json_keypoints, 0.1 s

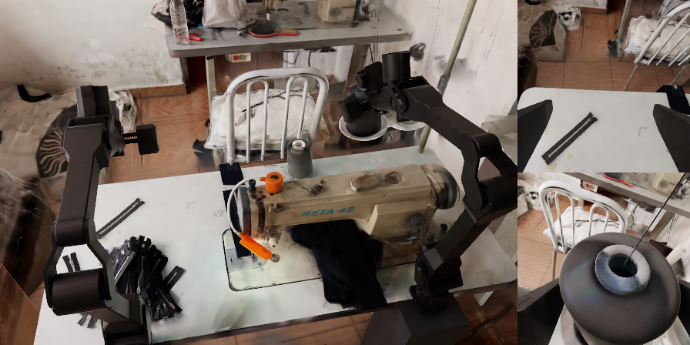R 440 -291 277, 86 4 -52, 19 -95 24, 75. L 354 323 280, 75 -3 -66, -2 -100 2, 86. Camera -409 143 895, 70 -13 -70, -18 -98 0
{"right": {"points": [337.3, -296.3, 338.5, 431.0, -245.8, 265.4, 449.1, -336.5, 288.0]}, "left": {"points": [263.8, 326.1, 359.0, 353.2, 269.9, 281.3, 355.5, 375.4, 279.4]}}

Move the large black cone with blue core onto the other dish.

{"right": {"points": [332.2, -287.1, 380.4, 430.5, -255.8, 313.3, 440.8, -307.6, 326.2]}, "left": {"points": [263.7, 326.2, 358.9, 353.2, 269.9, 281.4, 355.6, 375.4, 279.4]}}
